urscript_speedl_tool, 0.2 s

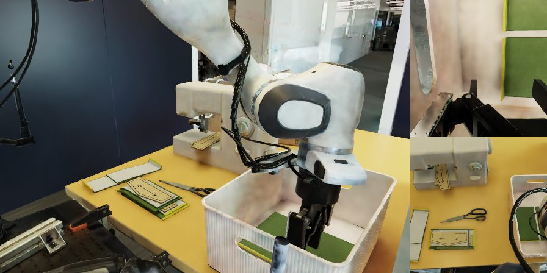R 191 403 480, -9 99 -9, 66 13 74, 67. Camera 493, 0 33 94, 100 0 0

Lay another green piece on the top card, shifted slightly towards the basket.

speedl(in_tool([0.002, 0.000, 0.003, 0.00, 0.00, 0.02]), a=5)
rq_move(60)
